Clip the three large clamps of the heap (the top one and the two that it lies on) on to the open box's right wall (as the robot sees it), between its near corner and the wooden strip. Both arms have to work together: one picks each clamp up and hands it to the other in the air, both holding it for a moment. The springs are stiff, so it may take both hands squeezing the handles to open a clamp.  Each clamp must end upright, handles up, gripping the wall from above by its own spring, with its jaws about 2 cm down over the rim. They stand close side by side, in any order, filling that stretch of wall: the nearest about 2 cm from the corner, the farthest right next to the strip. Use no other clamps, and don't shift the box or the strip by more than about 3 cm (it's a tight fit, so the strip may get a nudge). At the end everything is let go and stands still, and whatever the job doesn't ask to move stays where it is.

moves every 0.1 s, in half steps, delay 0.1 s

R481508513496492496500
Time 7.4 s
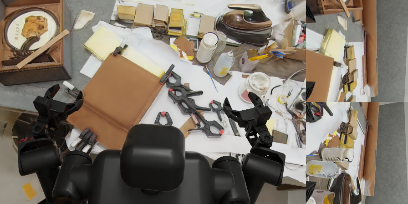C569 R590731352478526594597499523094e579755228 L425735359528526592596498471095e428756234

R460516523491484489500
R448524530489480485500
R444526532487478485500e586476534
R440530532485474485500e591472546
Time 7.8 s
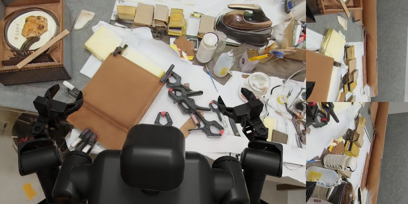C569 R582735356470534589594493534094e590753233 L425735359528526592596498471095e428756234

R442528532485474483500
R442530530485474483500
R442530530485472483500
R444534528485470481500
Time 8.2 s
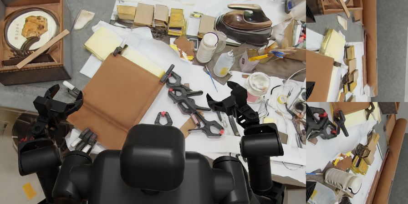C569 R572740362461545580586488549094e605748243 L425735359528526592596498471095e428756234

R446534526483470481500
R450534523483470481500
R454530521483470481500e554432584
R461530519483470481500e546428583
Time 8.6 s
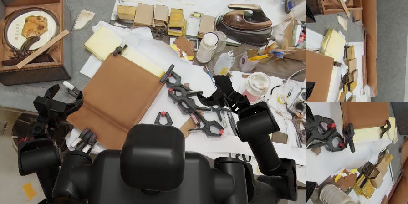C569 R560748367451561562569484570094e618737262 L425735359528526592596498471095e428756234

R469528520485472479500
R471528518483470479500
R473526516483470479500
R483522519485472479500
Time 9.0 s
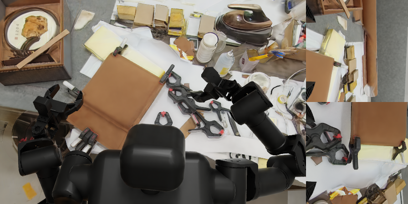C569 R552754370450575543550485585094e624724278 L425735359528526592596498471095e428756234

R483522517485472481500
R493512512491484487500
R495512512491484487500
R493514510487478485500
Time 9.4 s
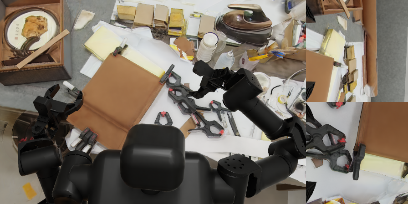C569 R550757372453584528533488594094e623716290 L425735359528526592596498471095e428756234

R495510512491484487500
R499506512493486489500
R499508510491482487500
R501508512491482487500
